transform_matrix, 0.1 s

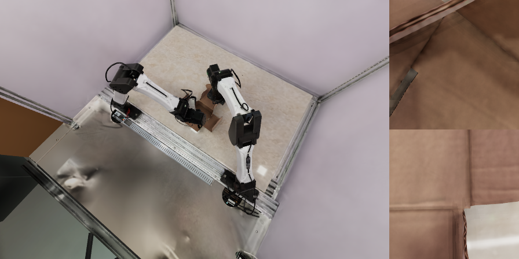R 324 -56 75, 15 -8 -99, -5 -100 7, 1. L 205 7 17, 52 -7 -85, 48 -80 36, 0. Camera -81 -171 819, 24 17 -96, 57 -82 0
right matrix: 0.987 -0.051 0.154 0.324 -0.039 -0.996 -0.077 -0.056 0.157 0.070 -0.985 0.075; gripper: 0.001
left matrix: 0.707 0.477 0.522 0.205 0.594 -0.801 -0.073 0.007 0.383 0.362 -0.850 0.017; gripper: 0.000

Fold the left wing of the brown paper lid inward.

right matrix: 0.983 -0.068 0.171 0.328 -0.059 -0.997 -0.057 -0.052 0.174 0.046 -0.984 0.075; gripper: 0.000
left matrix: 0.719 0.486 0.497 0.203 0.578 -0.816 -0.037 0.017 0.388 0.314 -0.867 0.008
